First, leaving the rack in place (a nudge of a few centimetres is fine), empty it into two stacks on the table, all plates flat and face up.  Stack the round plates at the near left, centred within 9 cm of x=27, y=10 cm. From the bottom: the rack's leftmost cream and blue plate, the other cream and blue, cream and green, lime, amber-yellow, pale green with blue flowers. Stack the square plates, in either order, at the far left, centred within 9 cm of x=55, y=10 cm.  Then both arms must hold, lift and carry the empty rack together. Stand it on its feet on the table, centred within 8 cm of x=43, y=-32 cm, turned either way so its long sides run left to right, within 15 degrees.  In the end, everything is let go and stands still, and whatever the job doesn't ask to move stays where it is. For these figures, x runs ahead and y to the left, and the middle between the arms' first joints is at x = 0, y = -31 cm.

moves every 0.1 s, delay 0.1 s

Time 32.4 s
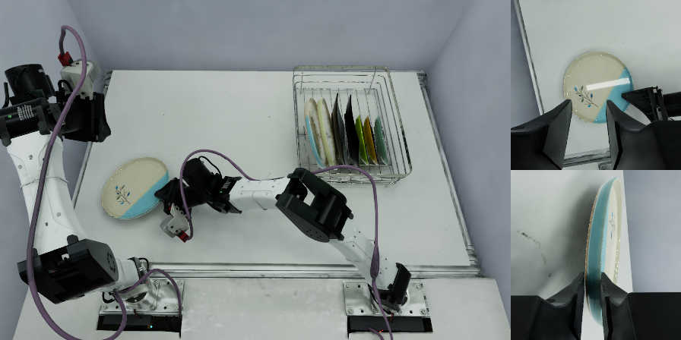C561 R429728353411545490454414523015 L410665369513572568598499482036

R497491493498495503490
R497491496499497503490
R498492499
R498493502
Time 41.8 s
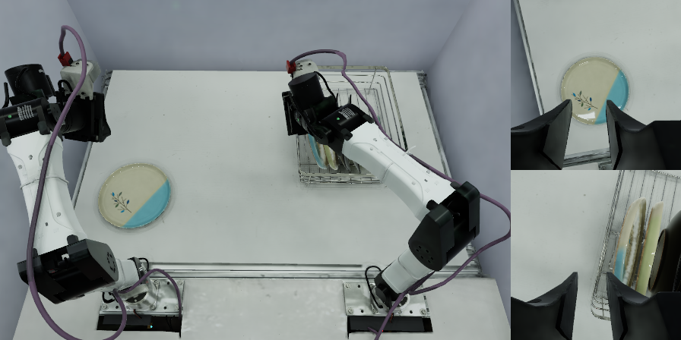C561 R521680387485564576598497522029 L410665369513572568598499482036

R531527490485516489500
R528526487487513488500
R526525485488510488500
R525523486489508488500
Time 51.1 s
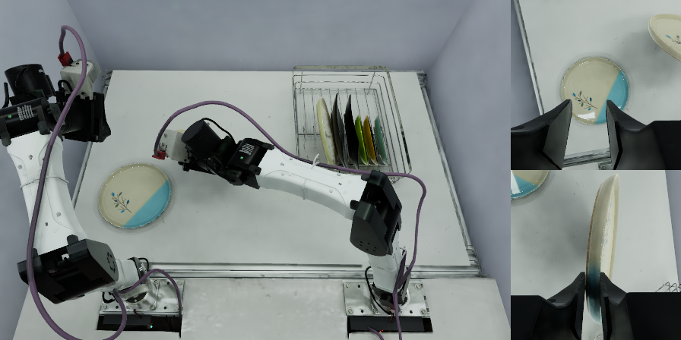C561 R463691364446564555521448582014 L410665369513572568598499482036

R477510497520474498490
R476512497521474499490
R474513497521474499490
R472513496521474500490
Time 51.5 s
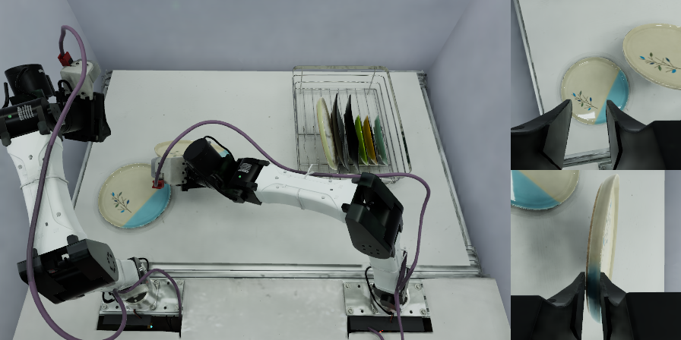C561 R457698360434558548504440580014 L410665369513572568598499482036

R469513496521474501490
R466519496521473501490
R465529496520473500490
R465540495520473498490
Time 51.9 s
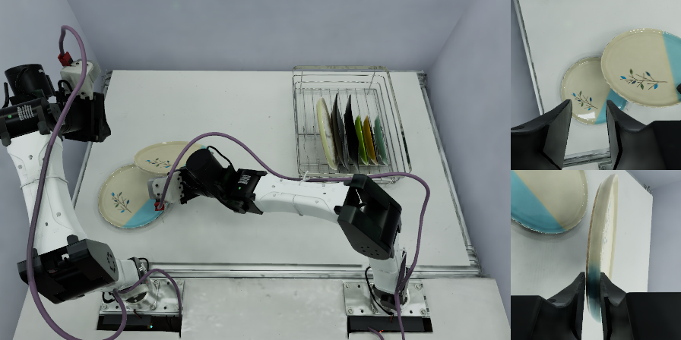C561 R448699356421548538490429570014 L410665369513572568598499482036

R467545494519473497490
R468544493519473497490
R469539493519472499490
R470532494519473501490
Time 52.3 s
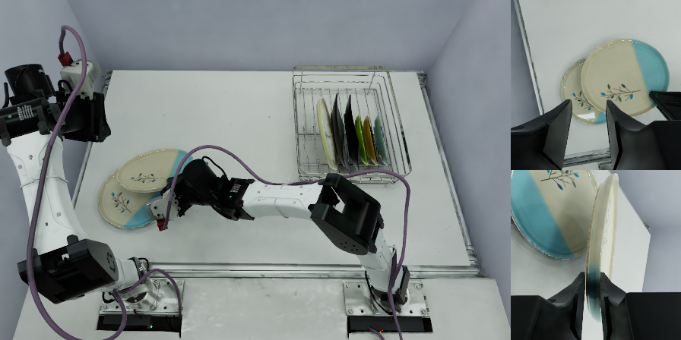C561 R439713353414546522472422556014 L410665369513572568598499482036

R475519498517478502490
R477511501517480504490
R480509503515482504490
R481511504514482504490
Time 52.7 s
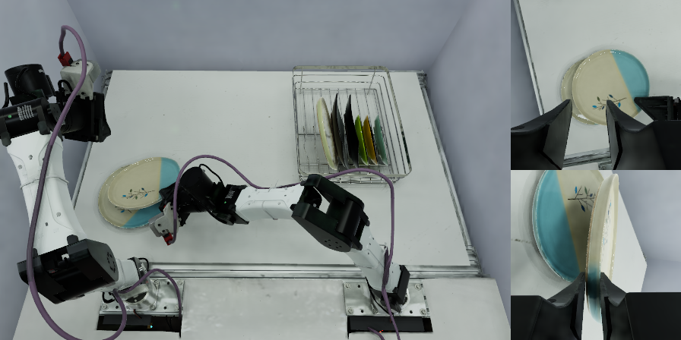C561 R433720349411544509463417543014 L410665369513572568598499482036

R484509505513485504490
R487507507513486504490
R491506509512488504490
R492507511512488504490
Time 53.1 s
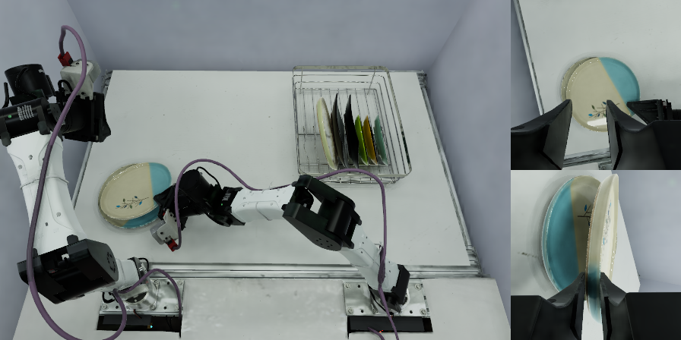C561 R430723347410543501460415534014 L410665369513572568598499482036

R493508513511488503490
R493509513511489503490
R494509512510489503490
R496508511509491503490
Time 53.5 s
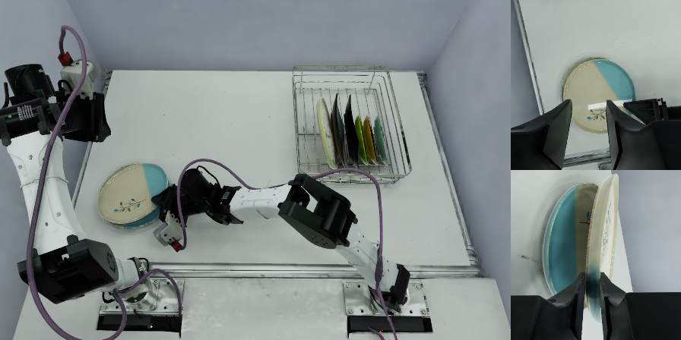C561 R428725347409542496459413527014 L410665369513572568598499482036

R497506510508493502490
R498505510507494502490
R498504511506495502490
R498504511506496502490
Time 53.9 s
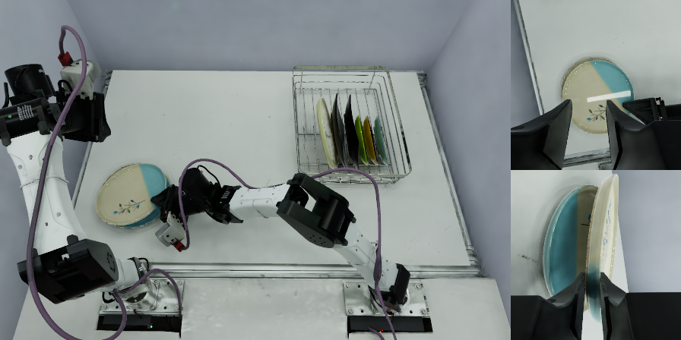C561 R428725347409541493458412524014 L410665369513572568598499482036

R498504512506496502490
R499503512505497502490
R500502509504498501490
R500500504
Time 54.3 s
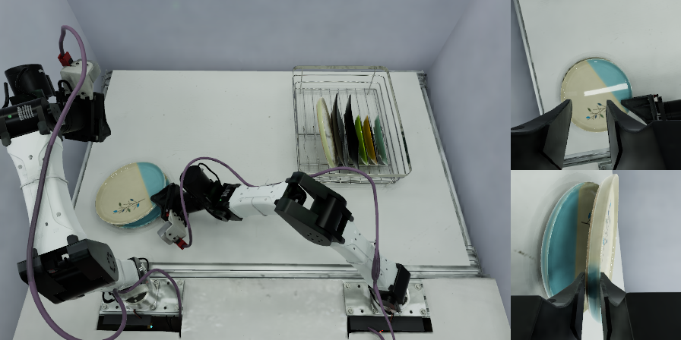C561 R428727350409540492459411520014 L410665369513572568598499482036

hold
R498498496
R498498496
R498499496
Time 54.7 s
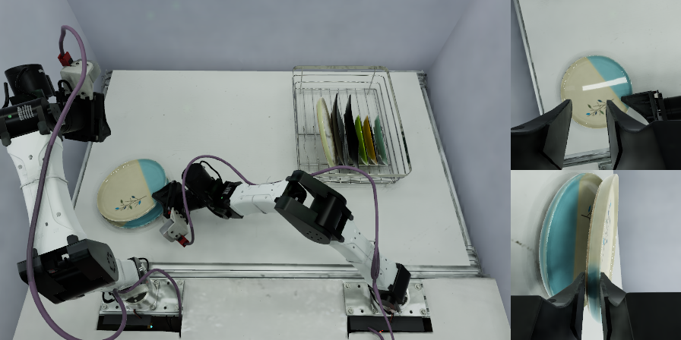C561 R428727351409540493459411518014 L410665369513572568598499482036

R499499497
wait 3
R500506497502502502490
R500511496504504504490
R500515495505505506490
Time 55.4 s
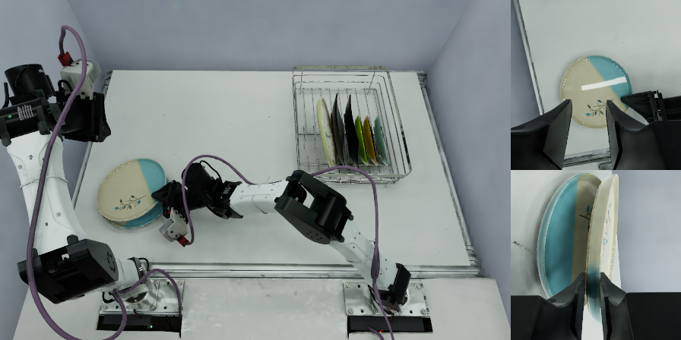C561 R427726351408539493461410517014 L410665369513572568598499482036

R502517495504505504490
R505521497502505501490
R507522500500505499490
R507520503500505499490
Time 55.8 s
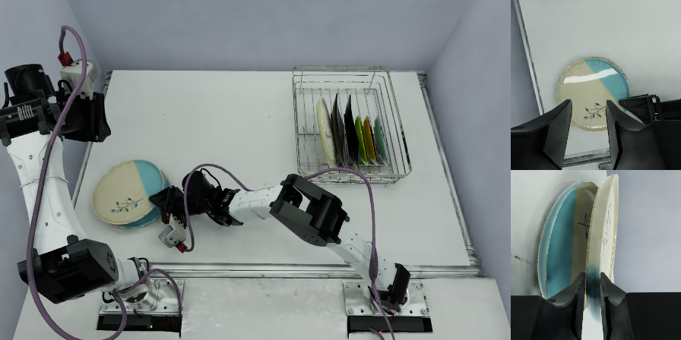C561 R426728349407535495464408514014 L410665369513572568598499482036

R507520504500505500490
R507521503500504499490
R508520502500504499490
R508518502499504498490
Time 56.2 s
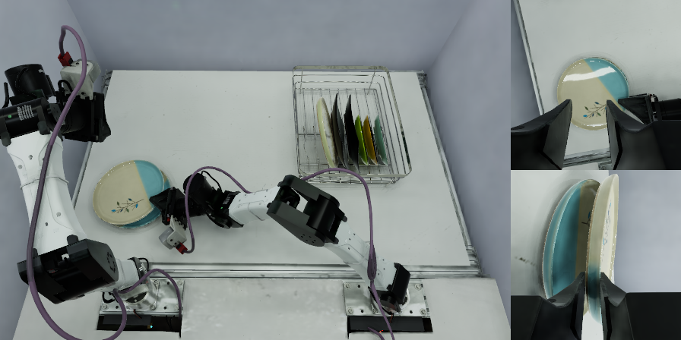C561 R426730350406534496466407513014 L410665369513572568598499482036

R509518502499504497490
R509517502499504497490
R509517502499504497490
R509517502499504497490
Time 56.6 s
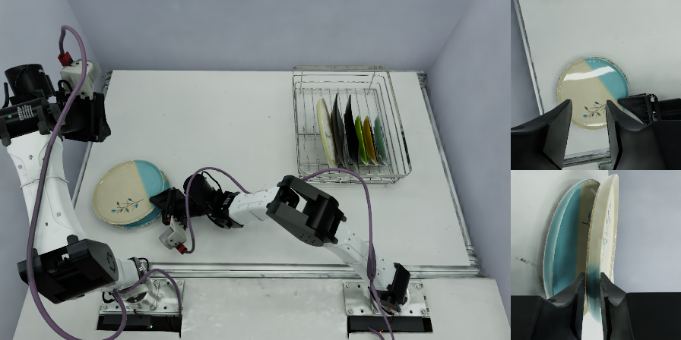C561 R426730350406533496467407513014 L410665369513572568598499482036

R508516501499503497490
R506515501498503497490
R504512500498502497490
R504511500498501497490
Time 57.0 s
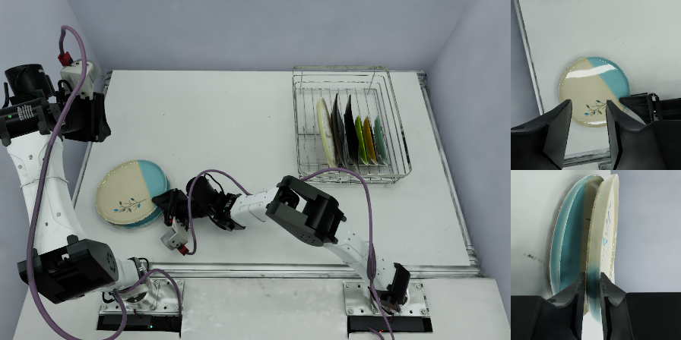C561 R427731350405533498467406513014 L410665369513572568598499482036

R503511499498501497490
R503510499498501497490
R503510499498500496490
R503510499498500496490
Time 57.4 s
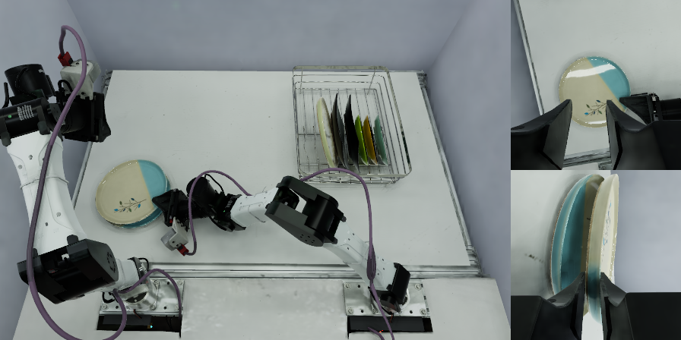C561 R427731350405532499468406513014 L410665369513572568598499482036

R503510499498500497490
R503509499498500497490
R503509499498500497490
R503509499498500497490
R503509499498500497490
R503509499498500497490
R503509499498500497490
R502509499498500497490
R502509499498500497490
R502508499498500497490
R502508499498500497490
R502508499498500497490
R502506499498500493514
R501504500499500489507
R502500499499500487513
R502493500500500486505
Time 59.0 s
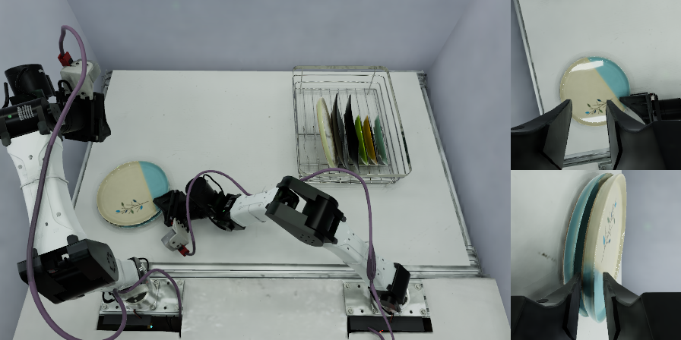C561 R428734350407538499462409515022 L410665369513572568598499482036

R509490498501500489507
R516490496501500492500
R527484494501500495500
R535480491501499497500
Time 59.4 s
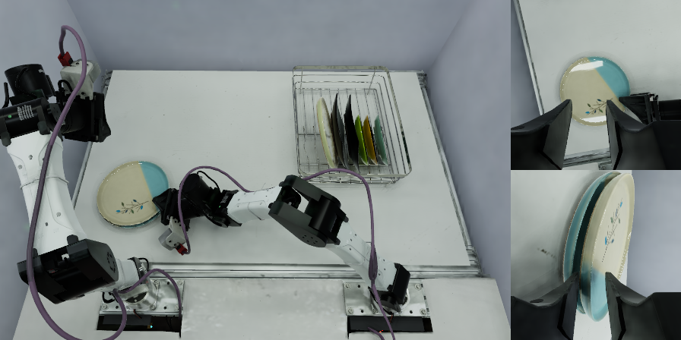C561 R429733350411545499455412515027 L410665369513572568598499482036

R537474492496506500500
R535469495493512503500
R530458504491519508500
R526446509492522513500
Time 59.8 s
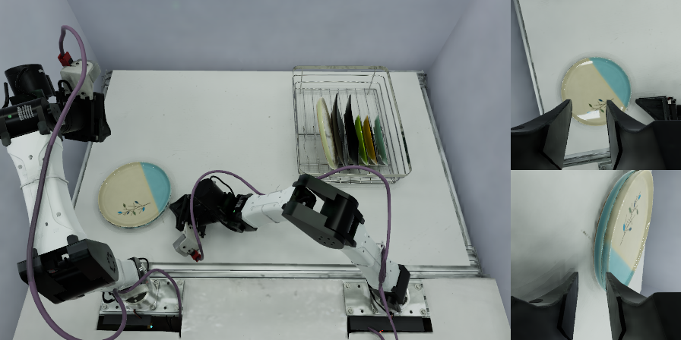C561 R442735345415553501449417523028 L410665369513572568598499482036

R525440513492524516500
R526441515492524516500
R528444517492524516500
R530448518491525516500
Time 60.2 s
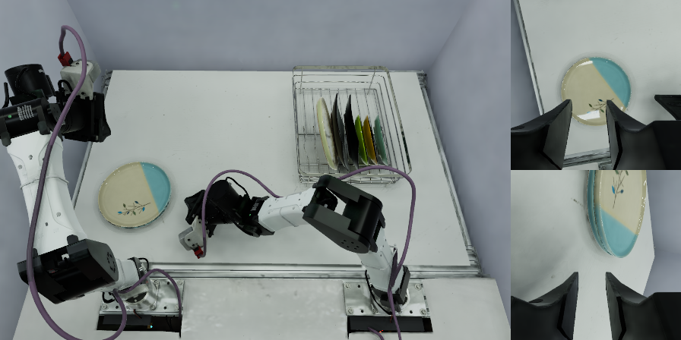C561 R452727347415550515460418541028 L410665369513572568598499482036

R532451519491525515500
R534453522491525515500
R536454524491526515500
R537456525491526515500
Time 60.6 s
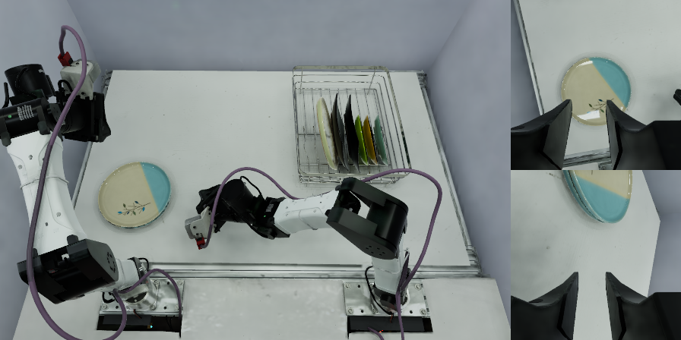C561 R462720349416546530477421557028 L410665369513572568598499482036

R538459524490526514500
R539462522490525513500
R541467521489525511500
R543470520489525510500
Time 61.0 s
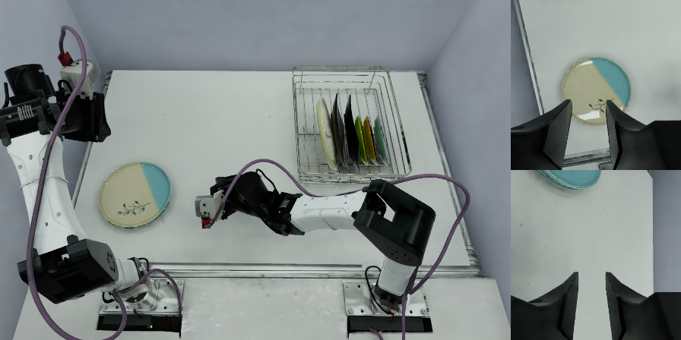C561 R472711355421542545499427568028 L410665369513572568598499482036

R543472519488525510500
R544474518488525510500
R544476518488525509500
R545477517488525509500
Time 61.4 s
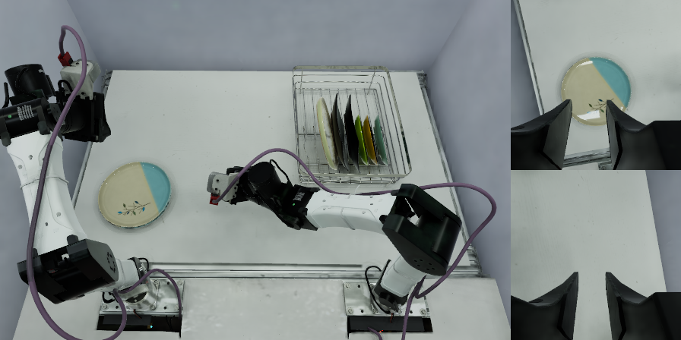C561 R485704361432543559524437574028 L410665369513572568598499482036

R545477517488525508500
R544475517488525509500
R542471517489525510500
R540465518490525511500
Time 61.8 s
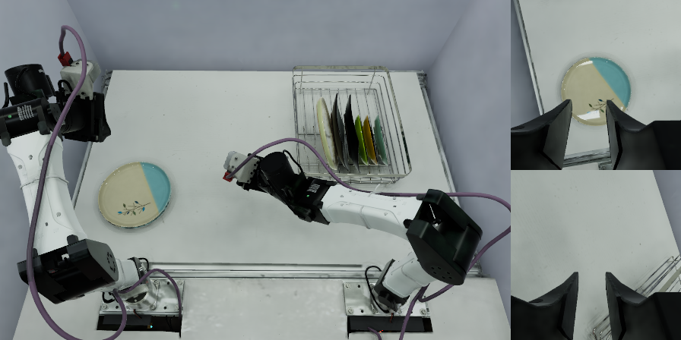C561 R498703365446550567544449574028 L410665369513572568598499482036

R540462519491525511500
R540463518491525511500
R541465518491525510500
R542468516490525510500
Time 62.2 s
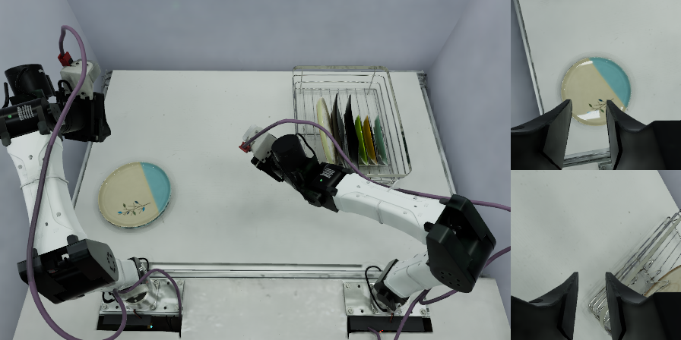C561 R507697370457554572562459567028 L410665369513572568598499482036

R542469515490525509500
R542469515490524509500
R541470514490524509500
R540472513490524509500
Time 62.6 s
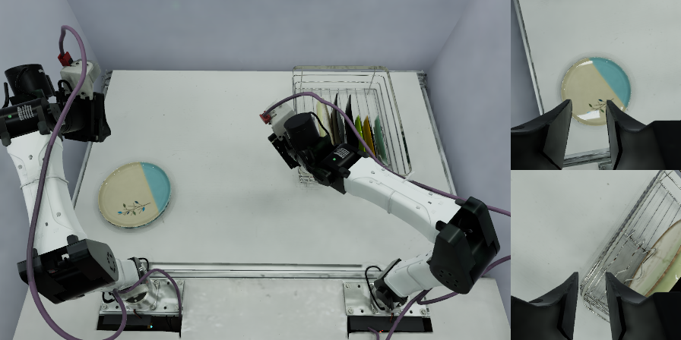C561 R519691375471561574579471554028 L410665369513572568598499482036

R537478512490523508500
R532484511490521507500
R523492508491517505500
R520495507492515504500
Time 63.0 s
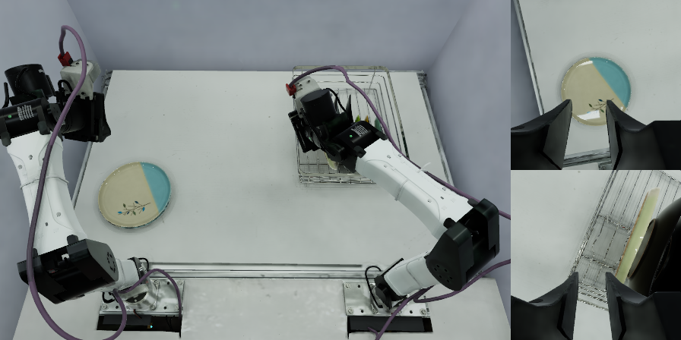C561 R529684379483566573591482537028 L410665369513572568598499482036

R516494507493514504500
R515491508495513504500
R514490509496512504500
R512492508497511503500
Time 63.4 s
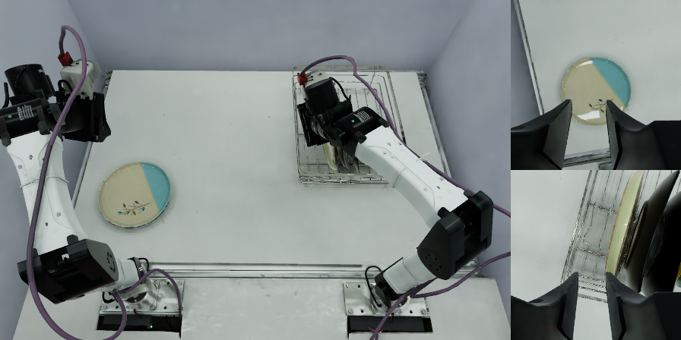C561 R534685381491573568596489525028 L410665369513572568598499482036

R511493508497511503500
R510494509496512504500
R510494510496513504500
R509493508498510503500
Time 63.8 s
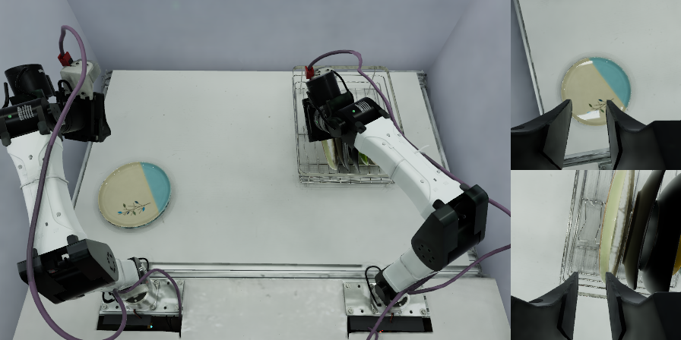C561 R536685383495576564598492517028 L410665369513572568598499482036

R506492505500506502500
R505492503502503501500
R504490504503502500500
R503489505503501500500
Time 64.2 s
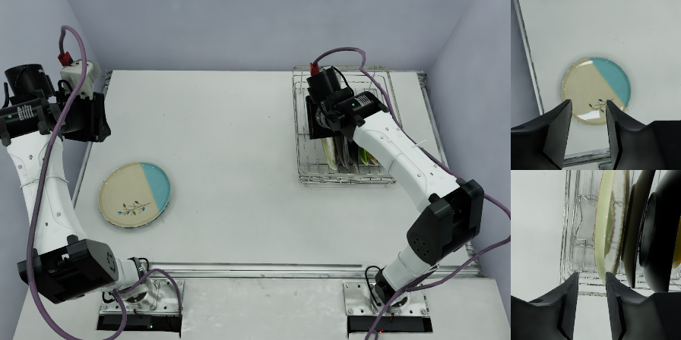C561 R537686383498579562599494511028 L410665369513572568598499482036

R503489505503501500500
R503490505503501500500
R503493505
R502497503
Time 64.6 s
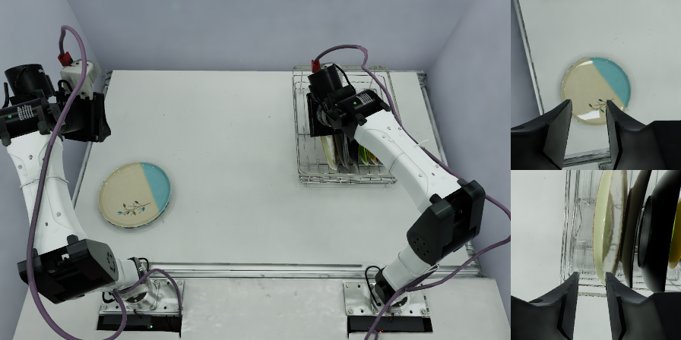C561 R537684384498578563599494510028 L410665369513572568598499482036

R501497502
R499498501
hold
hold
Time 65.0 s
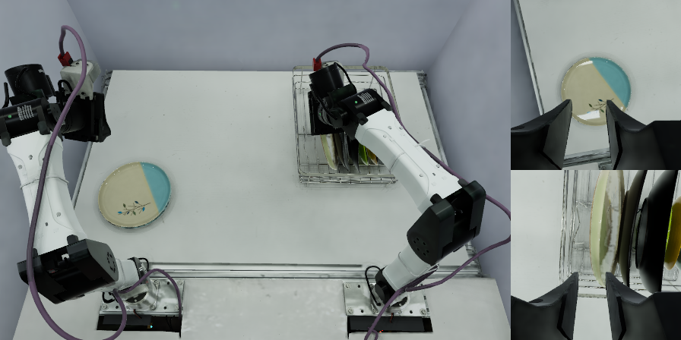C561 R538683385499577564599494509028 L410665369513572568598499482036

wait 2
R499507505
R499514511
R499514510
R499518513
R499520512
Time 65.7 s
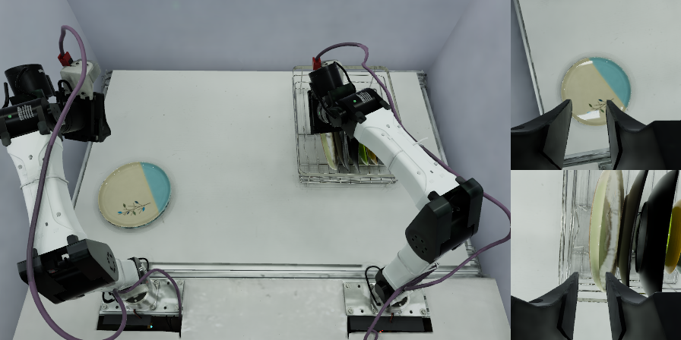C561 R538685387499577564599494509028 L410665369513572568598499482036

R499521512
R499520508
R499520506
R498519505
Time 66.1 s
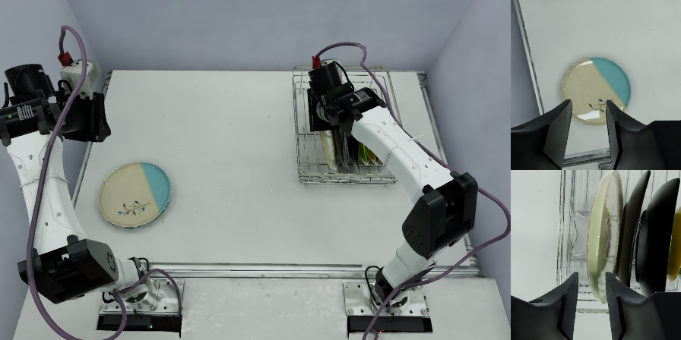C561 R538687390500576565599493508028 L410665369513572568598499482036

R498519506
R498521506
R498522505
R497521504
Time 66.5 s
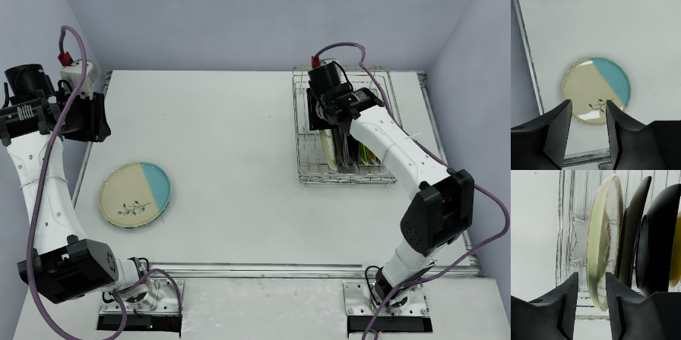C561 R538689392500576565599493508028 L410665369513572568598499482036

R497518502
R497515500
R498514499
R498513498
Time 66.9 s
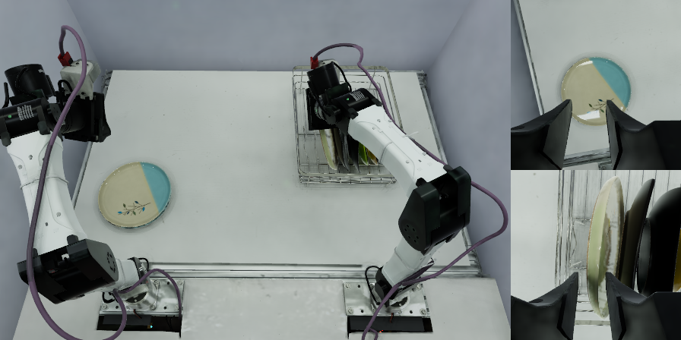C561 R538690394500575566599493508028 L410665369513572568598499482036

R498514498
R498514497
R498512498
R498507499
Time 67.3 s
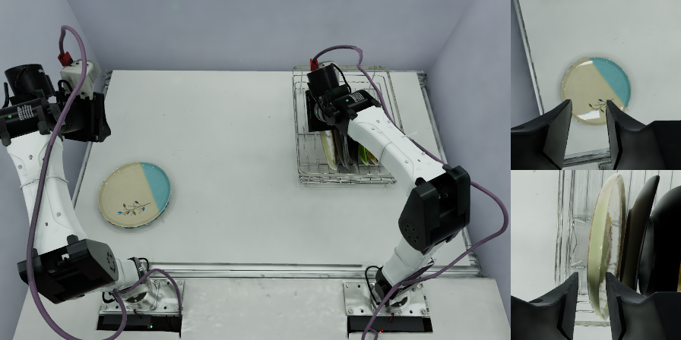C561 R538693393499577564599493509028 L410665369513572568598499482036

R499502500
R499500500
hold
hold
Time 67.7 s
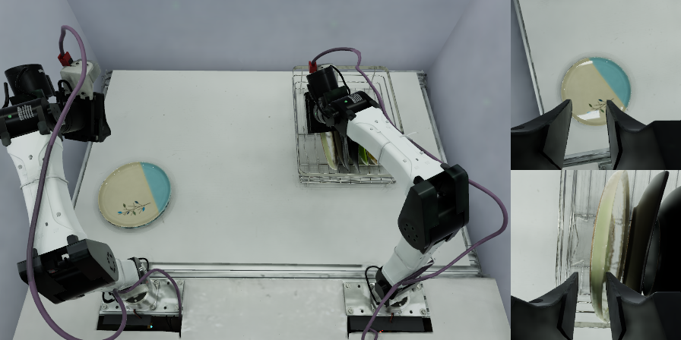C561 R537694393498577564599494510028 L410665369513572568598499482036

hold
R501499500500501499472
R501499500500501499472
R500499500500501500483
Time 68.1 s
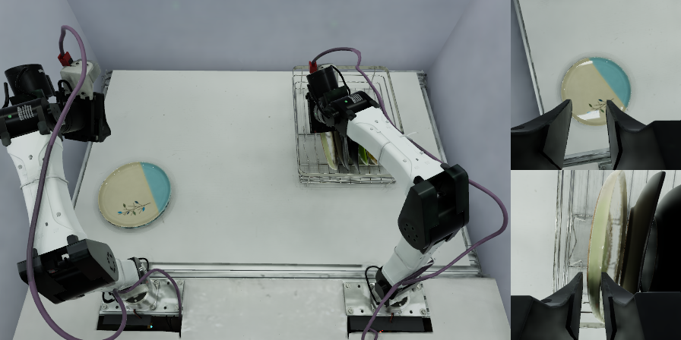C561 R538694393500577564599492509016 L410665369513572568598499482036

R496500499500500501487
R496500499500500501487
R496500499500500501487
R496490500500500502490
R498480502500500503490
R494468502
R489458500
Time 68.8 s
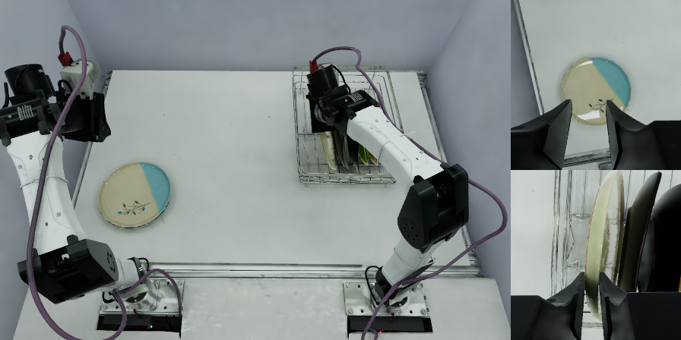C561 R539693393501578563599492509014 L410665369513572568598499482036

R481450495502500501490
R475443493505500499490
R469438490507499497490
R466438488508499496490
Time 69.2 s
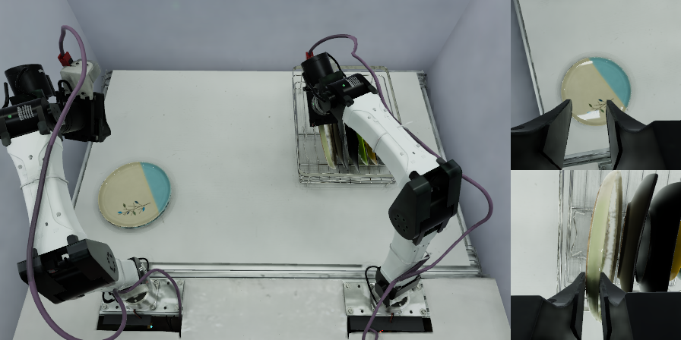C561 R536686392503581558599489509013 L410665369513572568598499482036

R475451491507500498490
R485465494507501500490
R493477497506501503490
R496480500506502504490
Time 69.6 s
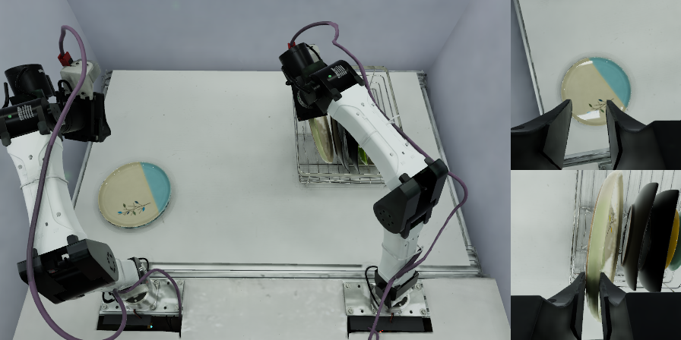C561 R529677389507580559598483511013 L410665369513572568598499482036

R496479502507501504490
R496479503507501504490
R495479503507501504490
R496480503507501503490
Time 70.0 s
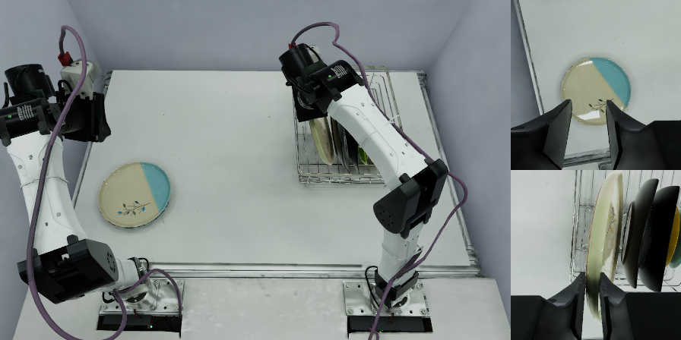C561 R529677389507580559598484510013 L410665369513572568598499482036

R496482503506500503490
R497487503505500502490
R499491503504500502490
R501493503503500501490
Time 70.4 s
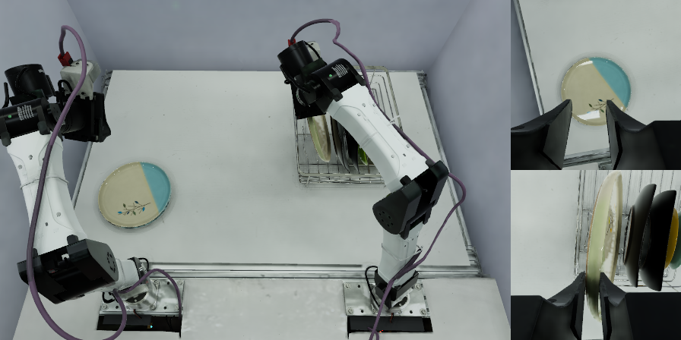C561 R528674389506579562598485509013 L410665369513572568598499482036

R501493503503500501490
R501494503503500501490
R501494503
R501495502
R504498499
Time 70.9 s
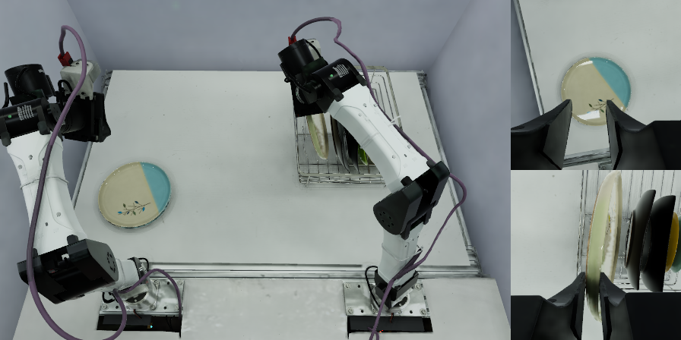C561 R527672390504577564599487509013 L410665369513572568598499482036

R505503496498500498490
R505506496497500497490
R505507496497500497490
R505507496497500497490
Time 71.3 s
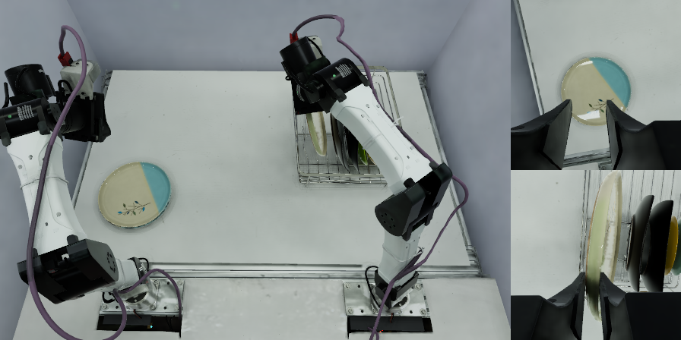C561 R527671390503575566599488509013 L410665369513572568598499482036

R505506496497500497490
R505506497497500497490
R504506497497500497490
R502505499
R501504500
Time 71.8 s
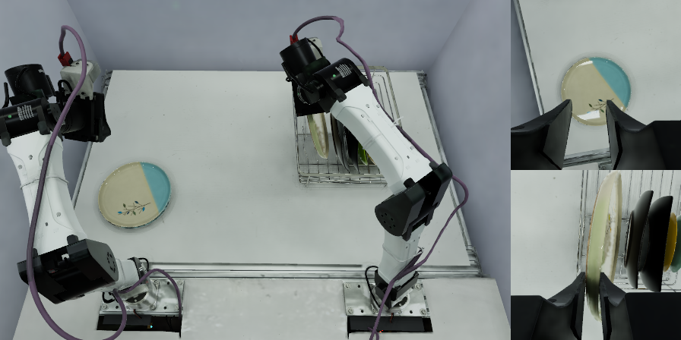C561 R527672389504577564599487509013 L410665369513572568598499482036

R500503501
R500502502
R499502502
R490492494500492499490
R481482485499484498490
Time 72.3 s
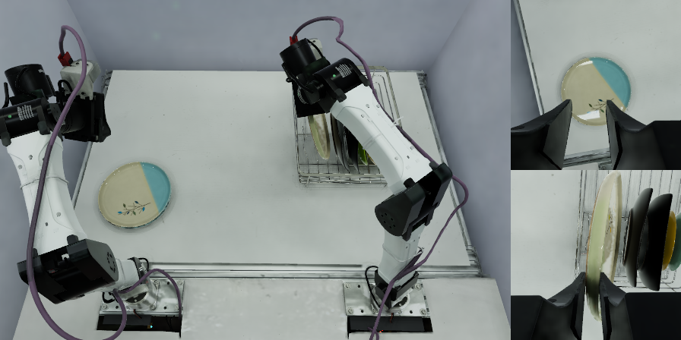C561 R528672389505577563599486510013 L410665369513572568598499482036

R470477479500478496490
R458474476501474495490
R465485483500480496490
R464497485499480493490
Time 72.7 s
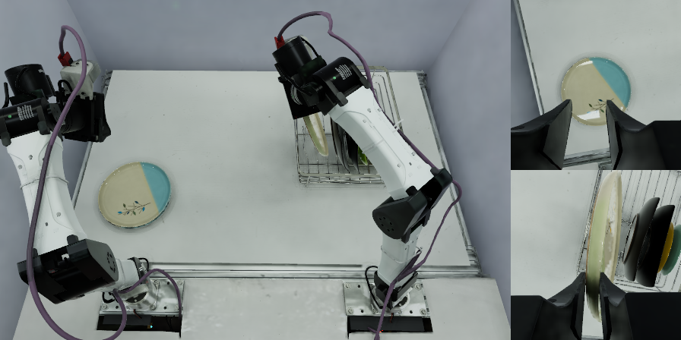C561 R519663382494575566594482530013 L410665369513572568598499482036

R465505487499480490490
R460508486501478488490
R454506485503476488490
R451505485506475489490
